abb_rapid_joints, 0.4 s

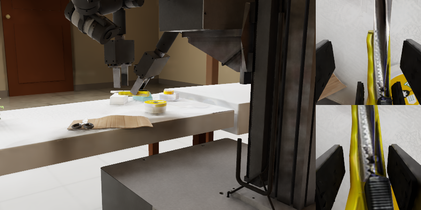R joints 146 -103 6 84 27 -81 -122, 391 34 91, 45 31 -84, 57 -82 1, 34. L joints -142 -113 149 -59 -35 103 -99, 432 78 115, 0 0 -100, 57 -82 0, 52. Camera -644 644 265, 81 -55 -19, -56 -83 0
T_ROB_R: MoveAbsJ [146.1,-103.2,5.7,84.1,27.2,-81.3,-121.7], vmax, fine, tool0;
T_ROB_R: g_MoveTo 33.5;
T_ROB_L: MoveAbsJ [-142.2,-112.8,149.4,-58.6,-35.1,102.7,-99.1], vmax, fine, tool0;
T_ROB_L: g_MoveTo 51.9;

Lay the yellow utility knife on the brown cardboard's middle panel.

T_ROB_R: MoveAbsJ [146.3,-103.9,5.3,83.4,27.3,-81.0,-121.5], vmax, fine, tool0;
T_ROB_R: g_MoveTo 26.6;
T_ROB_L: MoveAbsJ [-142.0,-112.7,149.6,-58.7,-34.9,102.7,-99.0], vmax, fine, tool0;
T_ROB_L: g_MoveTo 50.2;
